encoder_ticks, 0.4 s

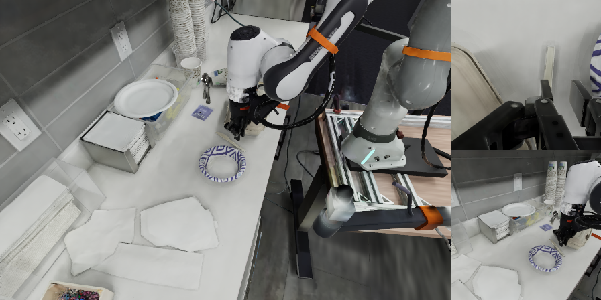R joints -7 0 15 -144 0 145 43, 458 67 70, 0 1 -100, 57 82 1, 22. Camera 456 635 670, 6 -64 -77, -100 -9 0
1972,2052,2214,407,2044,3700,2534,22

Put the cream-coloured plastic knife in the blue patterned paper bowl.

1969,2072,2209,412,2024,3716,2556,22
